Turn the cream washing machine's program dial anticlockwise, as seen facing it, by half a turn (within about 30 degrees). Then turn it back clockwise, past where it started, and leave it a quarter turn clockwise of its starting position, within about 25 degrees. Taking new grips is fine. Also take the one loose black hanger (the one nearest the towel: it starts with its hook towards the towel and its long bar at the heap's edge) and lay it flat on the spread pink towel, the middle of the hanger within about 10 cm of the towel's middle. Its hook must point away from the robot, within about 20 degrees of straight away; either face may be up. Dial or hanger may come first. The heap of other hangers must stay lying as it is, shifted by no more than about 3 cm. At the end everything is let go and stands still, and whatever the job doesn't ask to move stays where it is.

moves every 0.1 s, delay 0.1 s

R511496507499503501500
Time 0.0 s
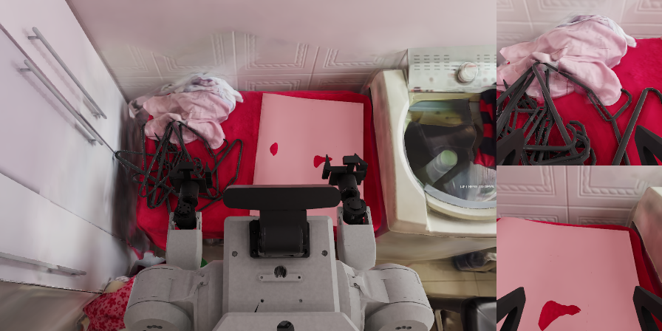C568 R575793375498533594600499503089e571786217 L453800371501539592600499500089e458784213

R522489515499506503500
R530484522500509504500
R527481525501508504500
R527484524500508505500e498511533
R516489516500505503500e504507521
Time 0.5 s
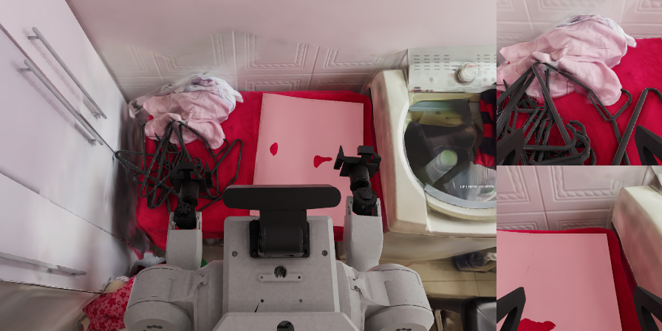C568 R588789382508536593599505490089e569789226 L453800371501539592600499500089e458784213

R518489516500505502500
R523489519500507503500
R531487523499509504500
R517486518501505503500e504506525
R515487518501504503500e507504523
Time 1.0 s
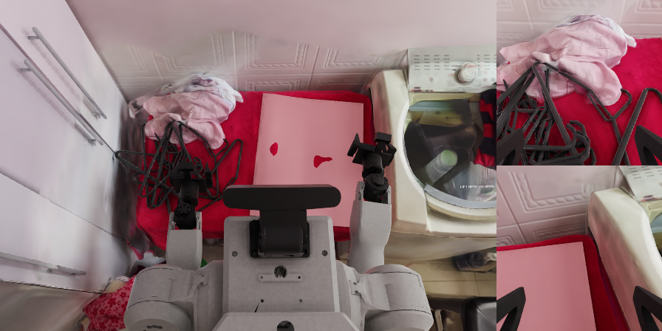C568 R600784390518537591597509478089e569793238 L453800371501539592600499500089e458784213

R522491518499506503500
R534490522499509504500
R518486519502505503500
R514488518501505503500e507502524
R520493518499507504500e510501528
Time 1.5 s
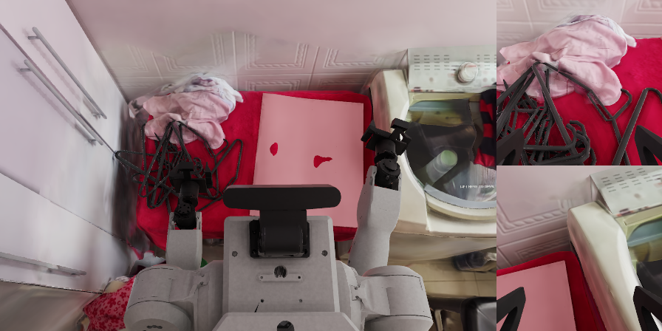C568 R611782397525539589594514468089e570794251 L453800371501539592600499500089e458784213

R531492522498508504500
R522486518501505502500
R517487519501505503500
R521493519500506504500e507499529
R529494523499508505500e510497535
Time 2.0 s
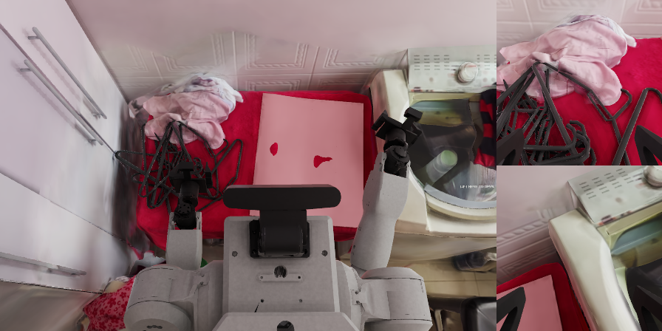C568 R623782404533544583588518456089e572794262 L453800371501539592600499500089e458784213

R519489518500505502500
R521488517500506501500
R523491519500507503500e508495530
R528496523499508505500e510494535
R518491518501504503500
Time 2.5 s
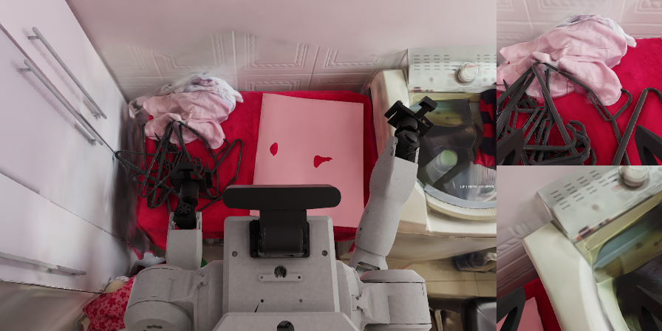C568 R635781412539548578581523446089e575793275 L453800371501539592600499500089e458784213

R522489517501505502500
R526492519500507503500
R530496523499509504500e511489536
R517489518500505503500e514492523
R517490518500504502500
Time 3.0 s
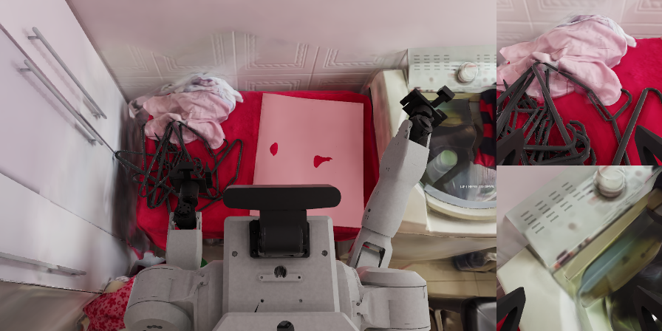C568 R647779420546552572573525436089e579789289 L453800371501539592600499500089e458784213

R527493519500507502500
R532497523499509504500
R518491519501505503500
R518489519501505503500e513488523
R525493520501507503500e515485526
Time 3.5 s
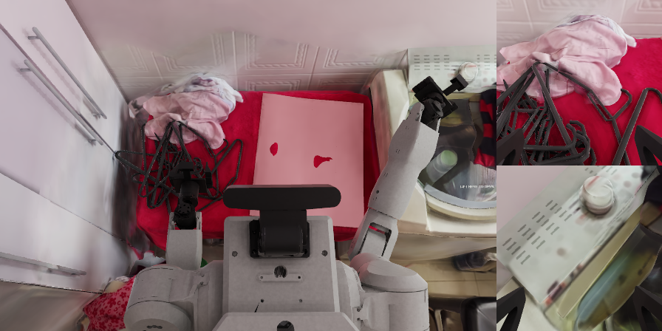C568 R658778427551555567564528428089e583784301 L453800371501539592600499500089e458784213

R535498521499509503500
R522491516501505502500
R519490518501505502500
R524494521500507503500
R530500523498509504500
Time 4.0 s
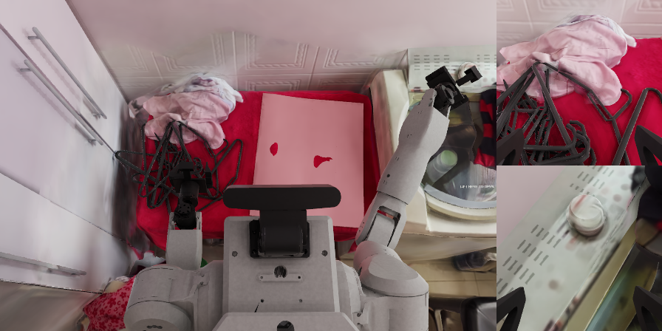C568 R671782434555560558553529420089e588777312 L453800371501539592600499500089e458784213

R520490518501505502500
R521487518501505502500
R527494519500507503500
R530500520498508504500
R521490517500506502500e504474528
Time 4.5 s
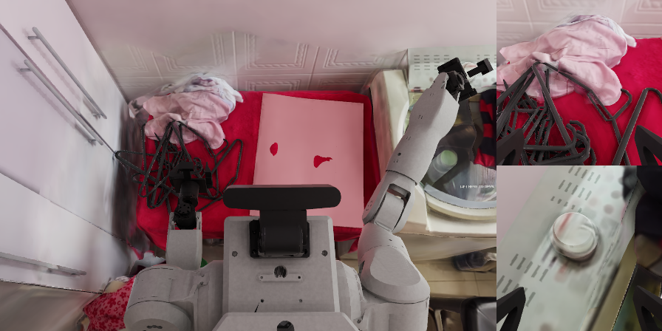C568 R683784442557565550542529414089e592767325 L453800371501539592600499500089e458784213

R518487515501505501500e501476525
R514492515501504501500
R509497515500503502500
R509495512501503502500
R510493510
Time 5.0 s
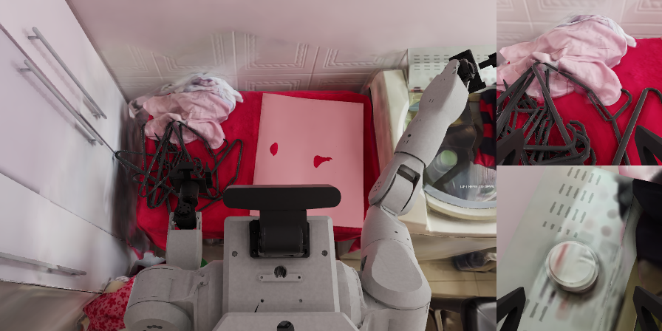C568 R690783447559567545534530411089e595757334 L453800371501539592600499500089e458784213

R510491508501502500500
R509492507e500484513
R507494507500502500500e498484514
R504494509
R500494512501501502500
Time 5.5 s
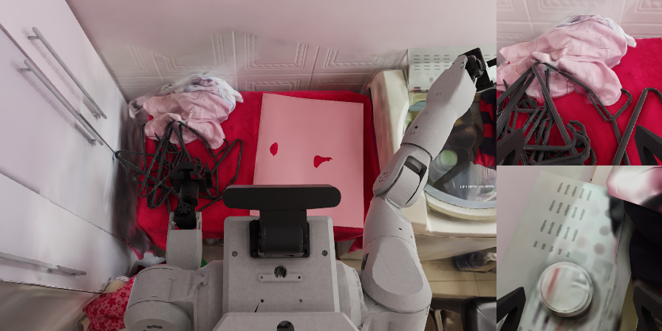C568 R696782448561567542530529409089e597752339 L453800371501539592600499500089e458784213

R501494507
R500493505
R501493502
R501494502
R500494502
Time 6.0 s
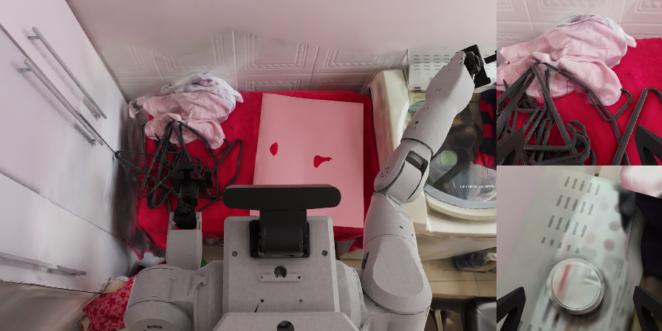C568 R695782450560568542530530409089e597749340 L453800371501539592600499500089e458784213

R500494503
R500495502
R500496502
hold
hold
hold
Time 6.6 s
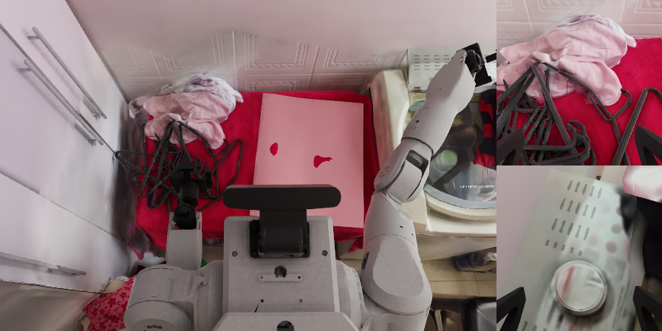C568 R695781450560567542530530409089e598747342 L453800371501539592600499500089e458784213

R503510505500505501500
R506518509500509502500
R506519510500509503500
R505507506501505502500
R505505504500503501500
R504508503500503500500
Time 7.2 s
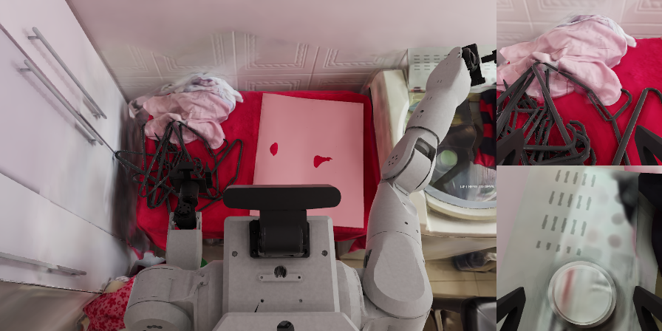C568 R698787454563569536517532407089e601739346 L453800371501539592600499500089e458784213

R501512503
R501507503
R501506502500501501500
R502505502
R502505503
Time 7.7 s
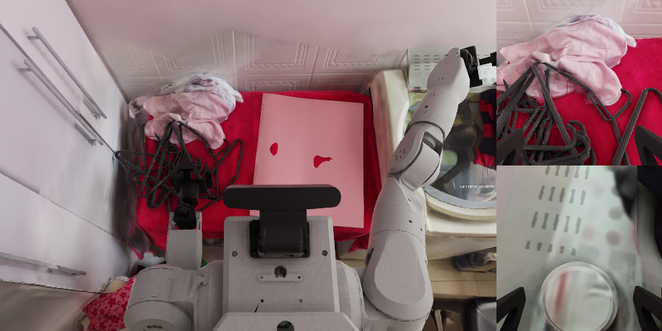C568 R698792455563570534514532406089e604733348 L453800371501539592600499500089e458784213

R502505502
R502504501
R501501501
R501500501
R501499500
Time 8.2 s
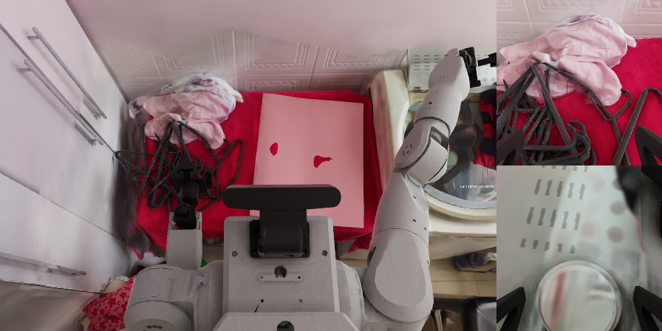C568 R698794455563570534514533406089e607729349 L453800371501539592600499500089e458784213

hold
hold
R499502500
R499503500
hold
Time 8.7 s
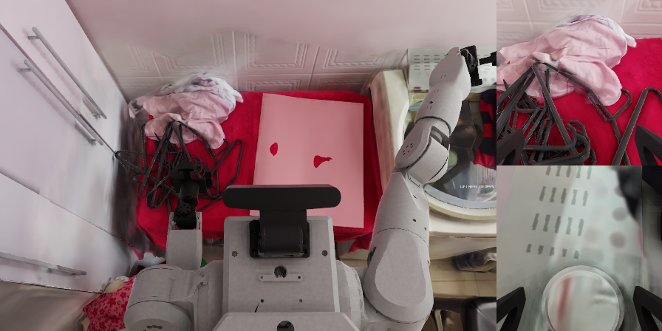C568 R698794455563570534514533407089e607728349 L453800371501539592600499500089e458784213

hold
R501498500
R501498500
hold
R499502500
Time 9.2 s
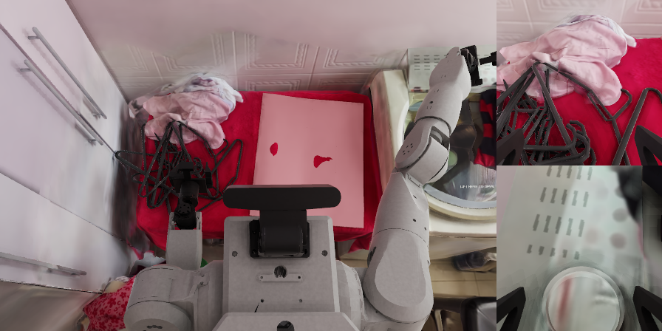C568 R699793456563570534514533407089e607728349 L453800371501539592600499500089e458784213

R499502500
hold
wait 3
R500499501
R499499502
R499498501500500500494
